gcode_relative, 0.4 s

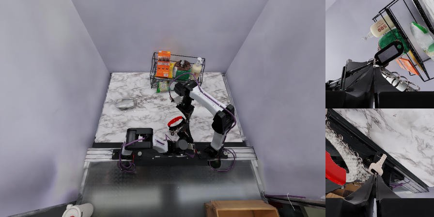R 202 -116 174, -24 5 -97, 68 -70 -20, 3. L 159 -118 155, 79 -59 -13, 26 53 -81, 1. Camera -162 59 956, 49 -1 -87, -1 -100 1

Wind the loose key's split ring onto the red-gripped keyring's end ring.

T1 G91 G1 X0.0 Y-0.3 Z-0.5 A0.0 B0.0 C0.0 S0.0
T2 G91 G1 X-2.6 Y-1.2 Z-0.7 A0.0 B0.0 C0.0 S0.0
